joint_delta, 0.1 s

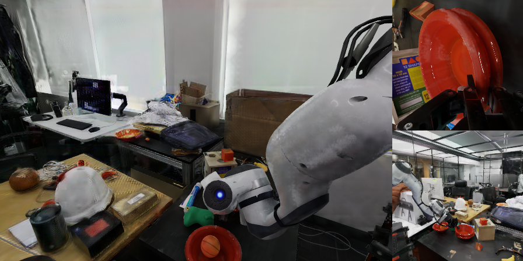R joints 60 78 -42 -100 -18 160 30, 621 90 71, 38 -64 -67, -35 58 -74, 16. Camera 244 584 604, 71 -61 -35, -65 -76 1

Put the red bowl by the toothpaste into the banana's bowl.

R506497495495501496501501
